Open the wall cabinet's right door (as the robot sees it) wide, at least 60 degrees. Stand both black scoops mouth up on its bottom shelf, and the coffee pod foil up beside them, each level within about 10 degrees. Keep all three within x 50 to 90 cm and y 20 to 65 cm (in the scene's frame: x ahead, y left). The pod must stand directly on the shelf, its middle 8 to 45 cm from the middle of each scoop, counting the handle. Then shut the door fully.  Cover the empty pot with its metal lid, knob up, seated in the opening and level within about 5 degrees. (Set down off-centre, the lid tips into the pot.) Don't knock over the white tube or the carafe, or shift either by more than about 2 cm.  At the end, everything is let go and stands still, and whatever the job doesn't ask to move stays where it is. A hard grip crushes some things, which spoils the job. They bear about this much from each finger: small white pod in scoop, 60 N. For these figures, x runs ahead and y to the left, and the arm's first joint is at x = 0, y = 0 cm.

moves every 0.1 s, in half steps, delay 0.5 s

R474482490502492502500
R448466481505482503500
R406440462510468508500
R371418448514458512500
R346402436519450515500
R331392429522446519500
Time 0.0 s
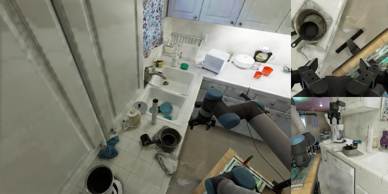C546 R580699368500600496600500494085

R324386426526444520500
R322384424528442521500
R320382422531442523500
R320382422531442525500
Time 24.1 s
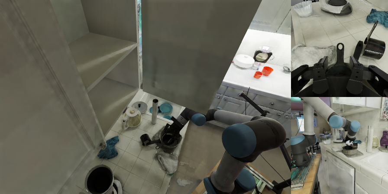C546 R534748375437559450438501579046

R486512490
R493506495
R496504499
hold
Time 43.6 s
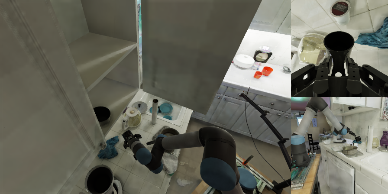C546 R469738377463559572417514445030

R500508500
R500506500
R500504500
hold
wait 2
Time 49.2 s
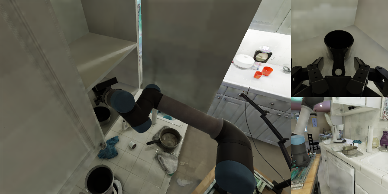C546 R445636381454558567582499557063

R615572451451566590500
R621586452445568593500
R626596453442570598500
R621614458438572598500
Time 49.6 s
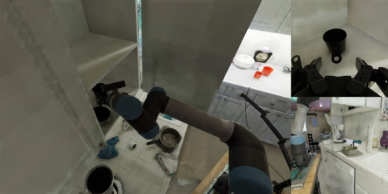C546 R454633373454555570588516545070

R613628464434572597500
R591660478429578592500
R571688489422582587500
R545710504419584579500
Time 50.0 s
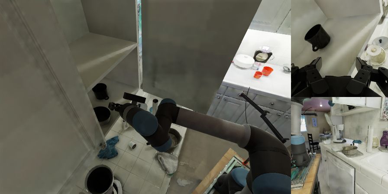C546 R467642367455553572583555512070

R525722514417584572500
R510726521418584565500
R500730522419582561500
R494732525421582557500
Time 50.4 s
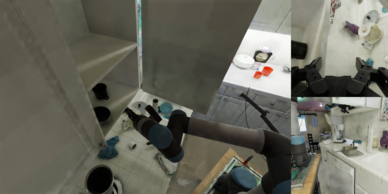C546 R480659363455555571553580472070

R490732524420582555500
R488732524420584553500
R488732524420584551500
R488716524425580546500
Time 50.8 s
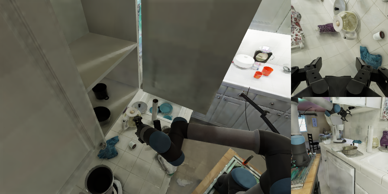C546 R483681363460564566517576437070

R490702522428574543500
R489666520441562535500
R489634516452550529500
R492590512467534520500
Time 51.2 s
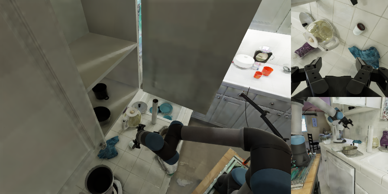C546 R482713366464576554471546416070

R495554507480520512500
R497528505489512508500
R499514504494506503500
R500506502
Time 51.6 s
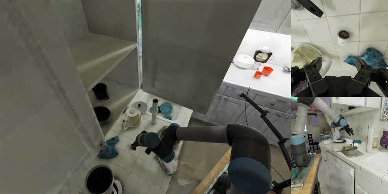C546 R480737369465584541440513421070

hold
hold
hold
hold
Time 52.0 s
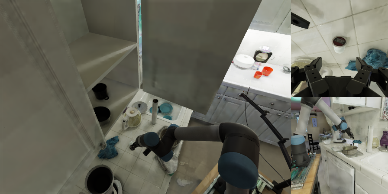C546 R480746370463586535431501427070

R495528505
R491558508
R488592510
R486618511
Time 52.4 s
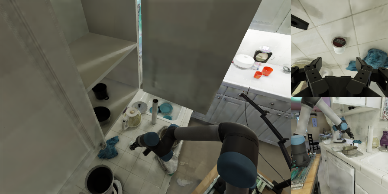C546 R480746370463586535431500428070

R486616513502498500500
R488608512502498502500
R483588517
R478570522
R479546520
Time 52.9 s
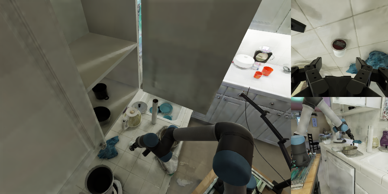C546 R479752371463586535430500428070

R482528515
R488512510
R491504506
R492500503
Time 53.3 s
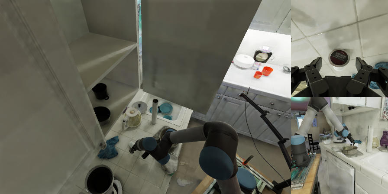C546 R477765373463586535431500428070

R494498503
R496496503
R496496501
hold
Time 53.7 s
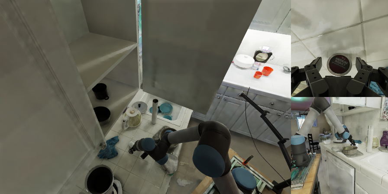C546 R475770374463586535431500428070

hold
hold
hold
hold
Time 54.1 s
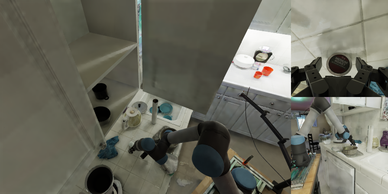C546 R475770375463586536431500428070

R502500500500500500460
R502500500500500500460
R502500500500500500460
hold
R502500500500500500460
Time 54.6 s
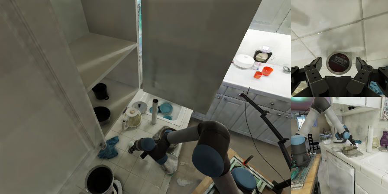C546 R475770375462586536431500428070

R502500500500500500460
R502500500500500500460
R502500500500500500460
R502474500
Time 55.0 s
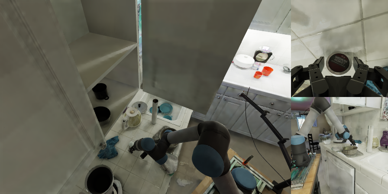C546 R475770375462586536431500428060

R500450500
R500436500
R500430500
R498442500
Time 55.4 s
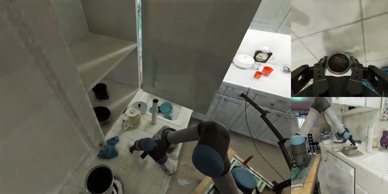C546 R475770375462585536431500428045

R496458503
R496472503
R496482503
R496488503
R496490503
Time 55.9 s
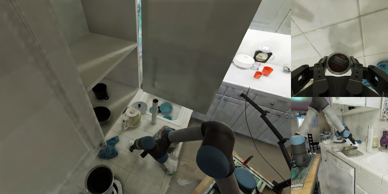C546 R475764374463586535431500428045

R496492503
R496494503
R496496503
hold
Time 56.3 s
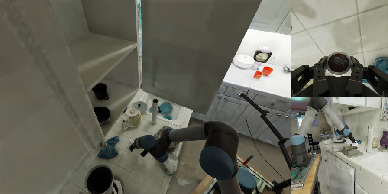C546 R475761374463586535431500428045

hold
hold
hold
hold
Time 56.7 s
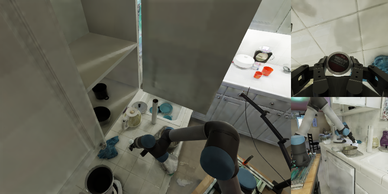C546 R475760375462586536431500428045

R508466497508486488490
R511430496517472479490
R521374494530450462490
R527328491540432450490
R530294488547420443490
R534274488550412438490
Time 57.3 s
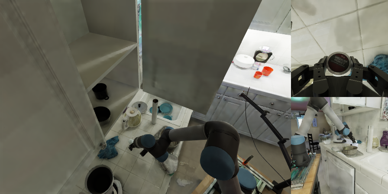C546 R475760375462585536431500427045

R536264487551408434490
R536258487551406434490
R536258487551406432490
R534256488551406432490
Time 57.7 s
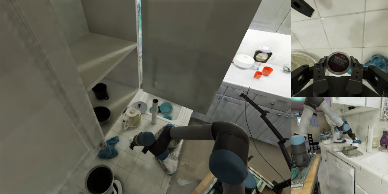C546 R477747375467586539446516418045

R534256488551406432490
R532256488551408432490
R531258490551406430490
R529258491551406430490
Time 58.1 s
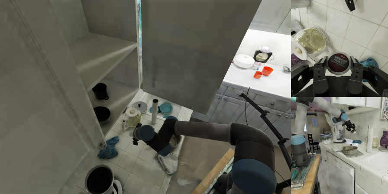C546 R480720374474585546487544411045

R525262493550406428490
R520266496550408428490
R507268503554406425490
R496270511555404421490
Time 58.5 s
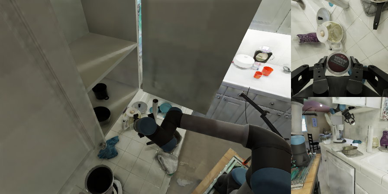C546 R484695373478582553529558423045

R455298532559402420490
R418326555561400420490
R385400575557408423490
R364464591552416428490
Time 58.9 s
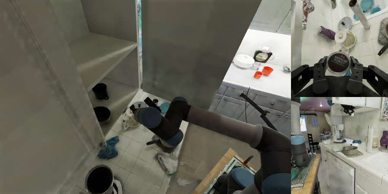C546 R487663372478575562574554460045

R379510595539436442490
R399536595528452454490
R437552570514476475490
R471558544503494493490
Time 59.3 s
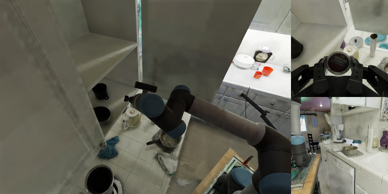C546 R483637376474567570595530506045

R488548522
R496538511496504503490
R497528505
R498520502
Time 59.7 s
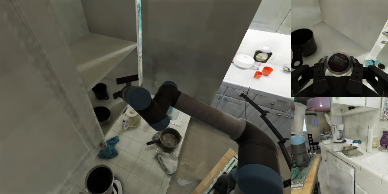C546 R469634386469561573593502537045

R498514502
R498512502
R498510502
R498508502
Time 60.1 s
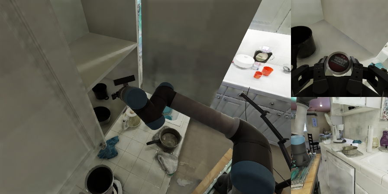C546 R467639390469561573592500539045

R498506500
R498504500
hold
hold
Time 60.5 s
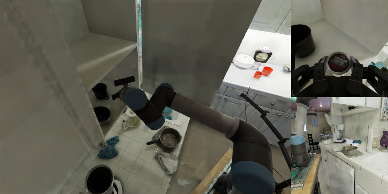C546 R467640390469561573592500539045

hold
hold
hold
R500498500500500500521
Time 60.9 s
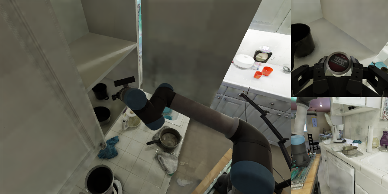C546 R467641390469561573592500538045

R500498498500500500521
R505478485500500500521
R513458471500500500521
R521436447500502500521
R530416428498502500506
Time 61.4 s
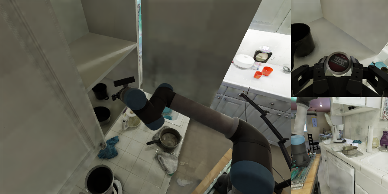C546 R467641390469561573592500538045

R550442428517488505500
R567472433537476512500
R590520447555464515500
R610560458568458514500
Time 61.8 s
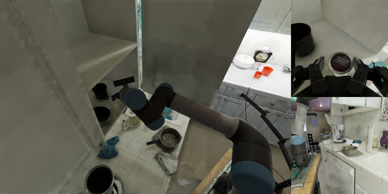C546 R467640389470562573592500538063

R614590469569456512500
R614610480568456508500
R618640489572452503500
R618662499573450499500
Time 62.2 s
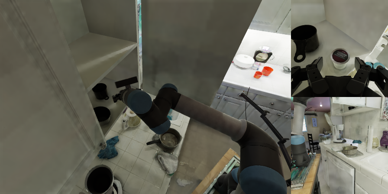C546 R470634382468560574592499540066

R614680512566442492500
R610692523560436485500
R608696536549430479500
R606696546540426473500
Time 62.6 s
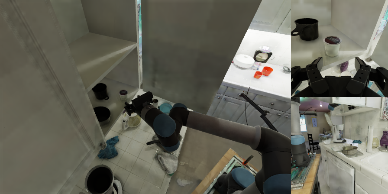C546 R482644378450535579582490556066

R612686561527418469500
R621676574516412465500
R623624586500410467500
R620578590488414470500
